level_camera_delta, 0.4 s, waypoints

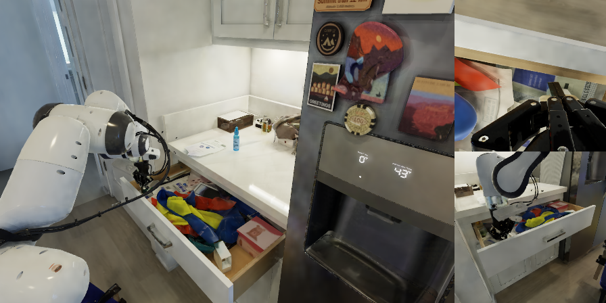R -389 698 994, -2 100 -2, -81 -1 58, 0. Camera 581, 0 45 89, 100 0 0

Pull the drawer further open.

R471503484502502497500
